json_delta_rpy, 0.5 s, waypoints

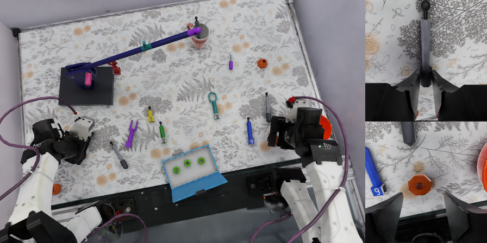R 150 -337 58, 36 -9 -93, -25 -97 0, 63. L 223 365 19, 18 -11 -98, -53 -85 0, 18. Camera 116 9 883, 18 -3 -98, -18 -98 0

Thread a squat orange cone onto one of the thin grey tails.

{"right": {"position": {"x": -7.3, "y": 6.3, "z": -5.4}, "rotation": {"roll": 5.8, "pitch": 21.3, "yaw": 1.5}}, "left": {"position": {"x": -0.6, "y": 0.7, "z": 0.6}, "rotation": {"roll": 0.2, "pitch": 0.3, "yaw": 0.0}, "grip": 0.00}}
